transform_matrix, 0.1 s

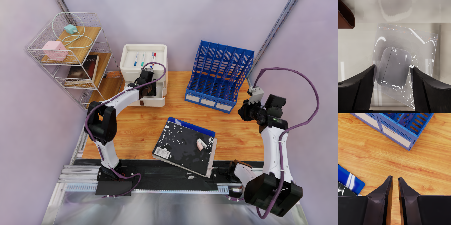R 294 -349 195, 79 21 -58, 25 -97 0, 9. L 480 154 122, 73 -2 -68, -3 -100 0, 47. Camera -114 11 860, 51 2 -86, 2 -100 -1
right matrix: 0.562 0.254 0.787 0.294 0.146 -0.967 0.208 -0.349 0.814 -0.002 -0.581 0.195; gripper: 0.009
left matrix: 0.679 -0.028 0.734 0.480 -0.016 -1.000 -0.022 0.154 0.734 0.003 -0.679 0.122; gripper: 0.047

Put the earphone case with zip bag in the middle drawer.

right matrix: 0.563 0.255 0.786 0.294 0.146 -0.967 0.208 -0.349 0.813 -0.003 -0.582 0.195; gripper: 0.008
left matrix: 0.682 -0.053 0.729 0.479 -0.041 -0.999 -0.034 0.153 0.730 -0.007 -0.683 0.119; gripper: 0.062
